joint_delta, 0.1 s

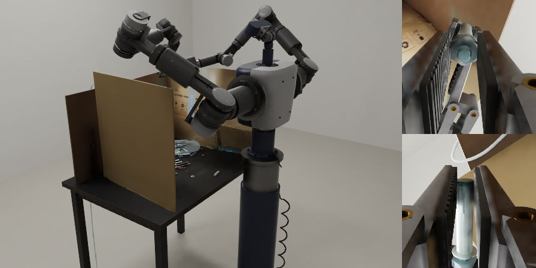R joints 34 72 123 104 118 34 -55, 594 -19 480, 53 82 -20, -54 15 -83, 10. L joints 146 -71 1 96 -79 -56 3, 554 22 513, 69 -49 -53, 68 17 72, 15. Camera -712 1445 870, 55 -76 -34, -81 -59 0

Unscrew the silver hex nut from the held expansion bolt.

R501501499500500497498490 L506502494499497497260485
